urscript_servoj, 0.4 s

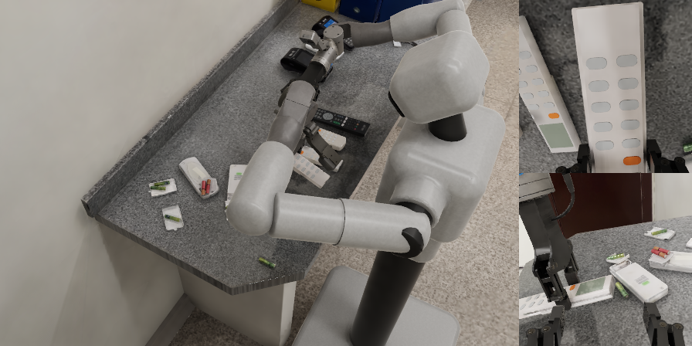R joints 88 69 -110 -89 85 -12 67, 400 -149 166, 4 99 -13, 99 -5 -15, 65. L joints -104 28 99 -109 -1 -19 -71, 344 -21 90, 9 -21 -97, 20 96 -19, 45. Camera -9 853 1169, 29 -56 -77, -89 -46 0
servoj([1.5302, 1.2124, -1.9173, -1.5476, 1.4910, -0.2017, 1.1669]) # right
rq_move(24) # right
servoj([-1.8149, 0.4968, 1.7218, -1.9070, -0.0183, -0.3245, -1.2318]) # left
rq_move(96) # left

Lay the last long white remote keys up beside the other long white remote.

rq_move(23) # right
servoj([-1.8645, 0.2182, 1.8548, -1.6390, -0.2687, -0.2522, -1.3198]) # left
rq_move(146) # left
